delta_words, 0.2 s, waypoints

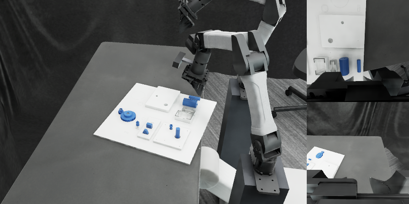R 130 600 1353, -74 67 5, 10 4 99, 74. L 203 771 1089, -19 98 7, 36 0 93, 31. Camera 829, 0 61 80, 100 0 0

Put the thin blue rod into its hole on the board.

R near 1 tipaway 0 L left 3 down 8 away 5 ccw 1 open 1
